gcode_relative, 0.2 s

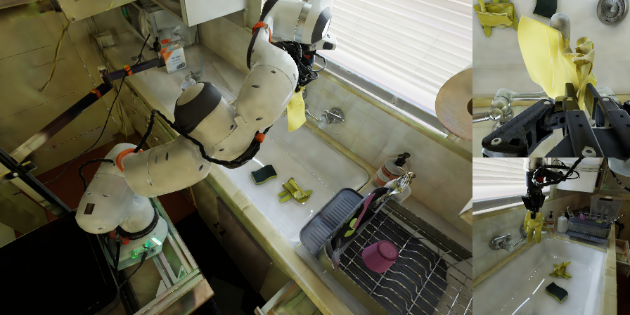R 702 29 440, 0 2 -100, -1 100 2, 16. Camera 60 -463 1006, 36 50 -79, 81 -59 0

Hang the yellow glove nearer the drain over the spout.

G91 G1 X-0.3 Y-5.2 Z-8.7 A0.0 B0.0 C0.0 S0.4
